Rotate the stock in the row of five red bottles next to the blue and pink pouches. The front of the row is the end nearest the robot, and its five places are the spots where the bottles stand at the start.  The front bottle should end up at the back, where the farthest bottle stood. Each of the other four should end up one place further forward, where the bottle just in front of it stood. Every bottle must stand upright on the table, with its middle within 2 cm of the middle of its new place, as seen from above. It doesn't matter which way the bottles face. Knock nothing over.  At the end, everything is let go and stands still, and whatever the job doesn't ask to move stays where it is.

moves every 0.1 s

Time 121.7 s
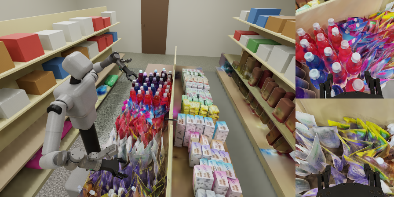C533 R474684369580557519522501402072e362691387 L469658574567556452442500419070e356659617

L486500508
L496499503
hold
hold
hold
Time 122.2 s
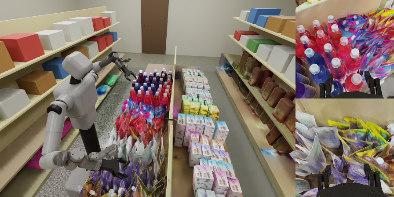C533 R474684369580557519522501402072e362691387 L465658576566558452442500419070e353658616

hold
hold
hold
hold
hold
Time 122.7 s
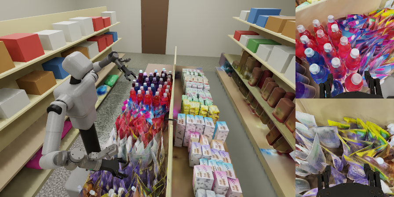C533 R474684369580557519522501402072e362691387 L465658576566558452442500419070e353658616

hold
hold
hold
hold
hold
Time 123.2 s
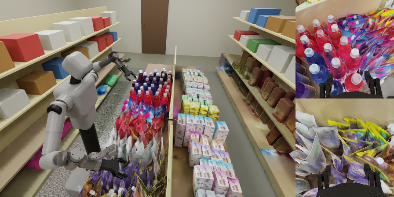C533 R474684369580557519522501402072e362691387 L465658576566558452442500419070e353658616

done
